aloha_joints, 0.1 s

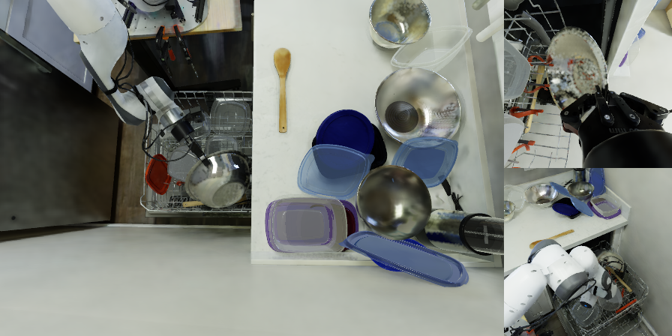R joints -5 52 11 -113 148 115 -88, 693 178 -98, 83 53 -15, 11 9 99, 12. Camera 859 327 752, -15 2 -99, 9 100 0
[-0.089, 0.899, 0.189, -1.970, 2.578, 2.009, -1.543, 0.13]

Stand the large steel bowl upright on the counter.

[-0.108, 0.904, 0.203, -1.994, 2.582, 1.921, -1.557, 0.00]
